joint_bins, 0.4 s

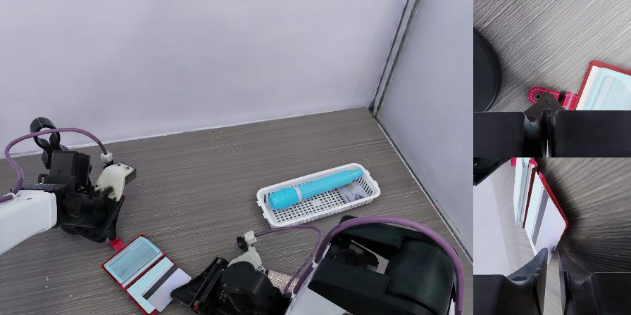R joints 48 115 34 56 7 79, 286 40 24, 69 59 -43, -15 -46 -88, 11. L joints -14 119 80 -22 13 21, 448 168 24, 40 -34 -85, -62 -79 2, 0. Camera -41 5 741, 67 -14 -73, -20 -98 1

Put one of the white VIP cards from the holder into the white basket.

128 126 128 126 128 128 0 128 128 128 128 128 128 0
